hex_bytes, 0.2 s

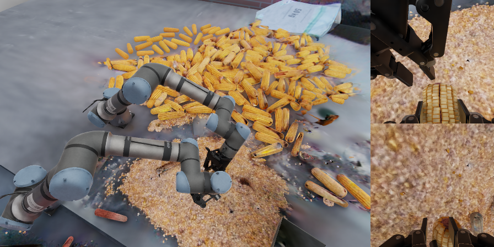R 92 1008 515, -11 91 39, -65 -36 67, 33. L 111 1020 567, -46 82 -34, -61 -1 80, 50. Camera 1114, 0 73 68, 100 0 0

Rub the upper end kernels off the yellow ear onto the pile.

7FA81480A79B7E88039F2800800800800800800E46
